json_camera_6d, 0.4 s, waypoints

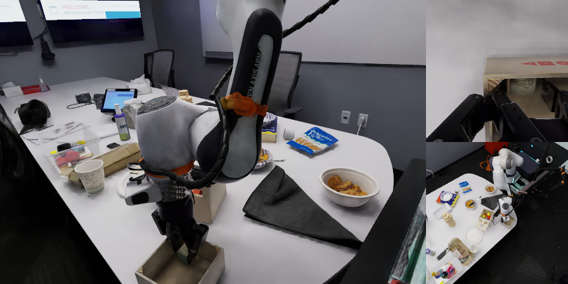R -64 244 546, 9 90 43, 84 16 -52, 44. Camera 483, -8 -90 -42
{"arm": {"position": [-0.064, 0.244, 0.546], "rotation": [0.538, -0.406, 0.739, 0.838, 0.160, -0.522], "gripper": 0.044}}

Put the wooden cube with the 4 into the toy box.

{"arm": {"position": [-0.065, 0.246, 0.545], "rotation": [0.541, -0.405, 0.737, 0.836, 0.162, -0.524], "gripper": 0.044}}
